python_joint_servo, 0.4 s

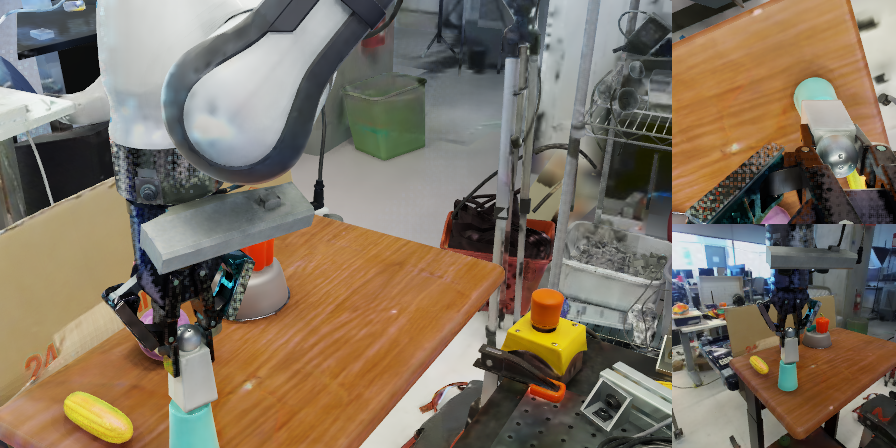R joints 10 16 12 -125 -6 140 44, 514 216 121, -1 0 -100, 31 95 0, 30. Camera 50 649 559, 51 -74 -44, -82 -57 0
arm.servo_j([0.182, 0.282, 0.216, -2.180, -0.098, 2.444, 0.774])
arm.gripper.move(0.030)

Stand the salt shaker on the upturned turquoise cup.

arm.servo_j([0.187, 0.303, 0.214, -2.172, -0.110, 2.468, 0.785])
arm.gripper.move(0.051)
